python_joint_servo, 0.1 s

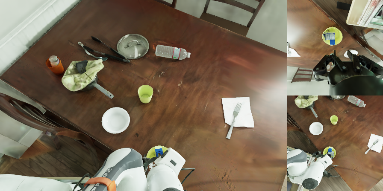R joints -6 -36 -84 -161 -15 151 -79, 345 154 162, -8 46 -88, -99 -12 3, 50. Camera 317 -4 1011, -1 45 -89, 100 1 -1
arm.servo_j([-0.105, -0.632, -1.472, -2.815, -0.261, 2.640, -1.384])
arm.gripper.move(0.050)

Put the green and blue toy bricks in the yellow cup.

arm.servo_j([0.211, -0.656, -1.812, -2.705, -0.258, 2.745, -1.492])
